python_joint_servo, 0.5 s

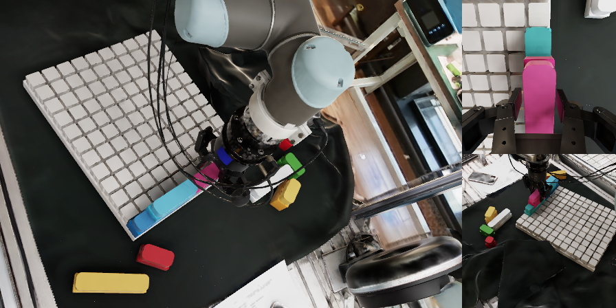R joints -12 -70 84 -103 -91 -116, 629 -31 91, 1 -1 -100, 97 26 0, 46. Camera 775 -386 768, -21 52 -83, 40 82 41
arm.servo_j([-0.208, -1.223, 1.462, -1.797, -1.585, -2.024])
arm.gripper.move(0.046)

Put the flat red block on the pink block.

arm.servo_j([-0.230, -1.197, 1.257, -1.616, -1.583, -1.905])
